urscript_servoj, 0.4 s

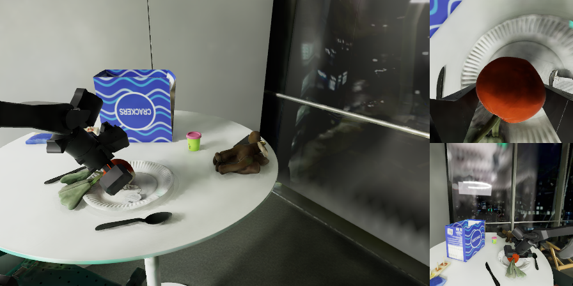R joints 16 81 59 -33 10 38, 358 71 40, 59 -1 -81, -35 -90 -25, 68. Camera -81 -378 401, 84 35 -41, 40 -92 3
servoj([0.2785, 1.4101, 1.0307, -0.5789, 0.1767, 0.6710])
rq_move(55)

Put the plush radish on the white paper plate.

servoj([0.2733, 1.4143, 1.0043, -0.5471, 0.1766, 0.6546])
rq_move(175)
